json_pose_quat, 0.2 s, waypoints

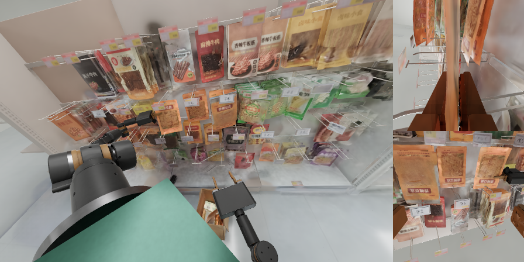R 378 271 799, 45 89 5, -89 45 -1, 72. L 419 846 914, 86 -50 4, 50 85 -16, 3. Base. Head 49 43. Camera 126 40 1356, 45 64 -62, 73 -66 -16
{"right": {"position": [0.378, 0.271, 0.799], "rotation": [0.618, -0.362, 0.587, 0.376], "gripper": 0.072}, "left": {"position": [0.419, 0.846, 0.914], "rotation": [0.680, 0.124, 0.680, -0.245], "gripper": 0.003}, "base": [0.000, 0.000, 0.000], "head": [0.851, 0.751]}

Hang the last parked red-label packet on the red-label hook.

{"left": {"position": [0.411, 0.839, 0.915], "rotation": [0.664, 0.125, 0.680, -0.286], "gripper": 0.000}, "head": [0.849, 0.752]}
